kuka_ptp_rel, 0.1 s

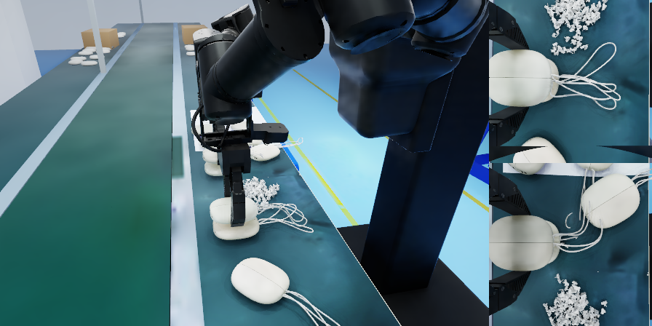R joints -63 -49 82 -109 24 -27 86, 343 -123 45, -1 0 -100, 1 100 0, 88. L joints -110 39 -134 -111 -12 -18 -54, 347 150 46, 1 -3 -100, 0 100 -3, 89. Camera 438 744 492, -17 -87 -47, -98 19 1

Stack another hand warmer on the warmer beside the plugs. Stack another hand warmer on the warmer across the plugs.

R: PTP_REL {A1 0.20, A2 -0.03, A3 0.11, A4 0.03, A5 0.27, A6 -0.03, A7 -0.22}
R: GRIP(73.9)
L: PTP_REL {A1 0.32, A2 -0.04, A3 -0.09, A4 0.10, A5 -0.21, A6 0.08, A7 0.20}
L: GRIP(74.1)
